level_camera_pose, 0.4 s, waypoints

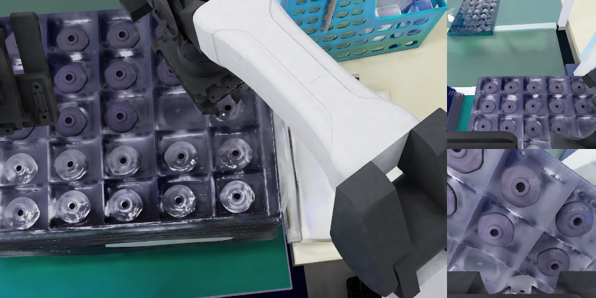R 2 661 258, -1 99 12, 81 -6 58, 27. L -217 514 218, -9 64 76, 99 3 10, 72. Camera 848, 0 96 29, 100 0 0
R501665314499599512581494558027 L446629305491564576599503510072

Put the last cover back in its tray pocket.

R506653312493598521583494555027
